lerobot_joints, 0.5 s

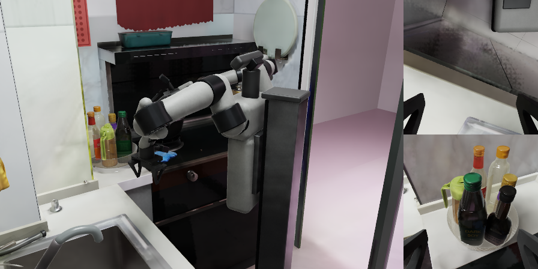R joints -64 74 -64 -120 76 5 -5, 546 -111 285, 70 63 -34, 67 -74 0, 89. L joints -61 73 -76 -142 -3 56 -57, 356 173 96, 4 -1 -100, -100 3 -4, 89. Torso joints 569. Base. Camera -470 1134 725, 49 -80 -34, -85 -52 0
{"right_j1.pos": -63.8, "right_j2.pos": 73.5, "right_j3.pos": -64.2, "right_j4.pos": -120.2, "right_j5.pos": 76.1, "right_j6.pos": 5.5, "right_j7.pos": -5.1, "right_grip.pos": 99, "left_j1.pos": -60.9, "left_j2.pos": 73.3, "left_j3.pos": -76.3, "left_j4.pos": -141.6, "left_j5.pos": -2.7, "left_j6.pos": 55.9, "left_j7.pos": -56.7, "left_grip.pos": 99, "t1.pos": 568.9, "forward.pos": 0.0, "left.pos": 0.0, "turn_left.pos": 0.0}

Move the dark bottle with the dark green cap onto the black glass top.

{"right_j1.pos": -63.8, "right_j2.pos": 73.5, "right_j3.pos": -64.2, "right_j4.pos": -120.2, "right_j5.pos": 76.1, "right_j6.pos": 5.5, "right_j7.pos": -5.1, "right_grip.pos": 99, "left_j1.pos": -60.9, "left_j2.pos": 73.3, "left_j3.pos": -76.3, "left_j4.pos": -141.6, "left_j5.pos": -2.7, "left_j6.pos": 55.9, "left_j7.pos": -56.7, "left_grip.pos": 99, "t1.pos": 568.9, "forward.pos": 25.5, "left.pos": -0.1, "turn_left.pos": 1.8}
